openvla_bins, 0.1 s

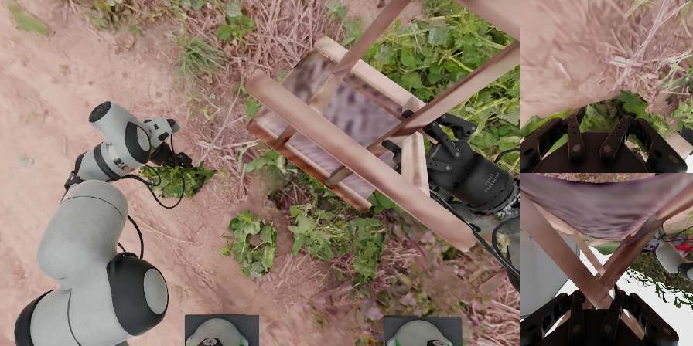R 222 -69 473, -82 -57 3, -57 82 0, 53. L -267 -18 1016, 35 37 86, 92 5 -39, 70. Camera 1055, -3 -3 -100

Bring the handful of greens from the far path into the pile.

128 128 128 128 128 128 38 128 128 128 127 128 128 201
